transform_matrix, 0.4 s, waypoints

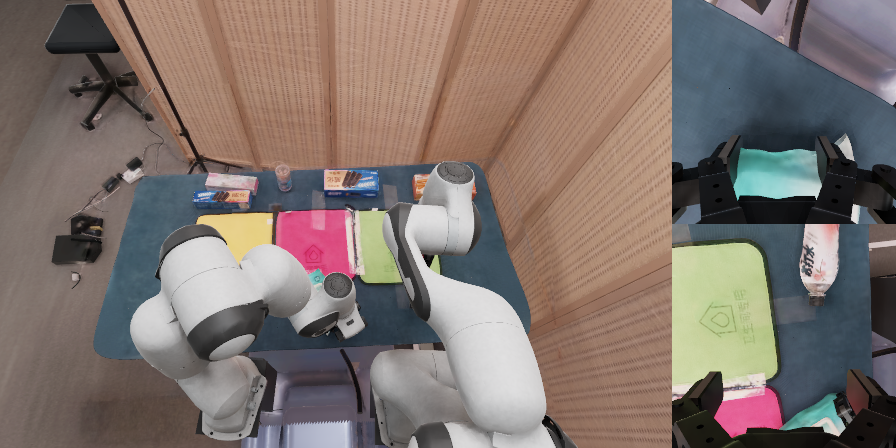R 322 -253 301, -3 1 -100, -100 2 3, 85. L 181 -52 27, -3 -3 -100, -55 83 -1, 51. Camera -103 -47 1189, 48 2 -88, 5 -100 1
right matrix: -0.015 -0.999 -0.032 0.322 -1.000 0.015 0.005 -0.253 -0.005 0.032 -0.999 0.301; gripper: 0.085
left matrix: -0.833 -0.552 -0.034 0.181 -0.551 0.834 -0.032 -0.052 0.046 -0.008 -0.999 0.027; gripper: 0.051

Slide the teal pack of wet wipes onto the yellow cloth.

left matrix: -0.739 -0.673 0.001 0.240 -0.673 0.739 0.002 -0.020 -0.002 0.001 -1.000 0.029
